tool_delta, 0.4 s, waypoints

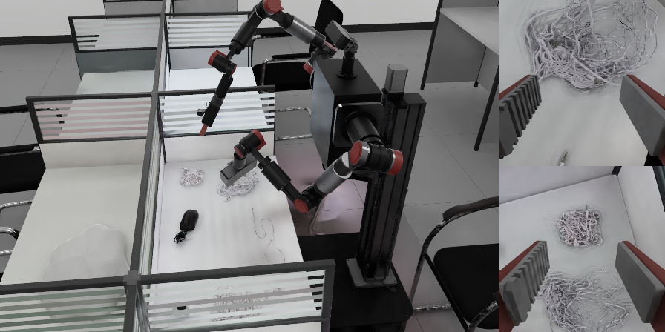R -184 1029 1764, -40 91 5, 16 1 99, 46. L -45 1167 1619, -5 81 58, 78 -33 53, 55. Camera 1275, 0 56 83, 100 0 0

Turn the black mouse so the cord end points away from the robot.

R500500500500500500501 L498453478506507445501
